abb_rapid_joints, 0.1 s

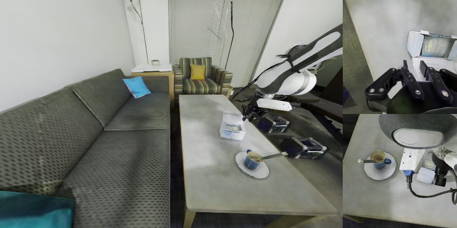R joints -11 83 6 -60 -1 150 8, 719 -79 127, 9 8 -99, 33 94 10, 34. Camera 266 471 521, 83 -13 -54, -17 -99 -2
MoveAbsJ [-11.5,83.4,5.8,-60.0,-0.8,149.6,7.6], vmax, fine, tool0;
g_MoveTo 33.6;

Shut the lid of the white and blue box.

MoveAbsJ [-11.2,87.6,6.1,-52.8,-0.8,147.1,7.1], vmax, fine, tool0;
g_MoveTo 33.7;
